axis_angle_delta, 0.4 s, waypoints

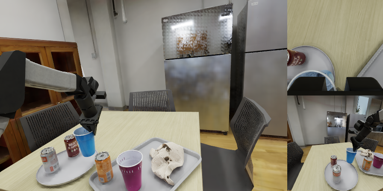R 503 36 160, 50 13 -85, 10 -99 -9, 5. Camera -37 -338 453, 94 23 -23, 21 -97 -11

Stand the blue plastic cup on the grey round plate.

position: -1.3 3.7 -1.0; rotation: 0.09 -0.81 0.58 2.7; gripper: 0.4
